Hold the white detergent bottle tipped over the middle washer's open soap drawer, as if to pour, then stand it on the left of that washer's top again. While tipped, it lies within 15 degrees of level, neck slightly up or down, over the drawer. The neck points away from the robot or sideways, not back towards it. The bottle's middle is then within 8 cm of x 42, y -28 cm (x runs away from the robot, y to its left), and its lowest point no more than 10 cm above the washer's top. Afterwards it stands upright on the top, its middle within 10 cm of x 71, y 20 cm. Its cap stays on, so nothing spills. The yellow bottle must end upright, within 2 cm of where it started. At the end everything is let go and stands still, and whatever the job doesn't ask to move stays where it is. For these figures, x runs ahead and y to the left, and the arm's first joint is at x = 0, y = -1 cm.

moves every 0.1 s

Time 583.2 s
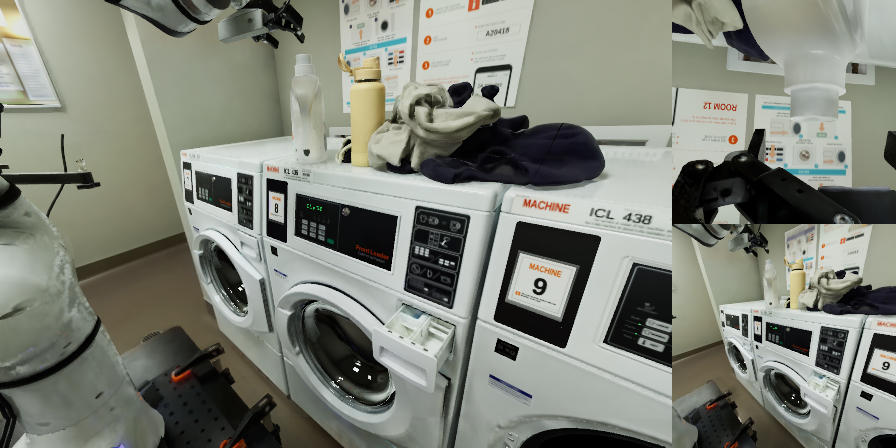C523 R470461473545547576413504548081e398459319

done
